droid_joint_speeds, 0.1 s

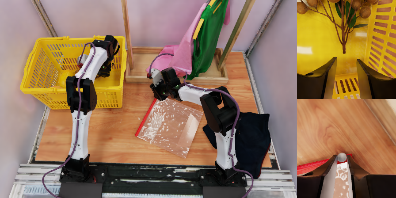R joints 31 119 74 -2 -15 -16, 413 -15 29, 43 57 -70, 79 -61 0, 17. L joints -11 138 131 -75 -31 -107, 507 270 94, 19 48 -86, 96 8 25, 37. Camera -167 0 971, 51 3 -86, 3 -100 -1

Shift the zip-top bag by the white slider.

[0.05, 0.05, 0.26, -0.28, -0.32, -0.31, 1.00, 0.03, 0.14, 0.00, 0.06, 0.01, -0.02, 0.60]
